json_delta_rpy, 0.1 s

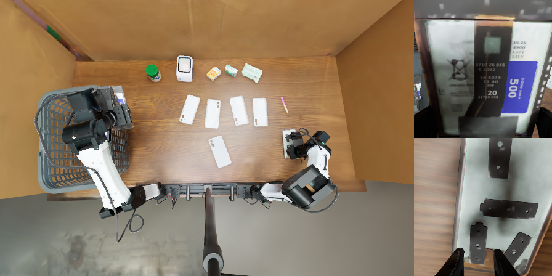R 210 -452 36, 3 1 -100, 18 -98 0, 24. L 339 343 361, 49 13 -86, 15 -99 -6, 76. Camera 141 1 1019, 15 0 -99, 0 -100 0

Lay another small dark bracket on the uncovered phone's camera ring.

{"left": {"position": {"x": 1.8, "y": -13.4, "z": -2.1}, "rotation": {"roll": -0.8, "pitch": 0.0, "yaw": -0.2}, "grip": 0.73}}
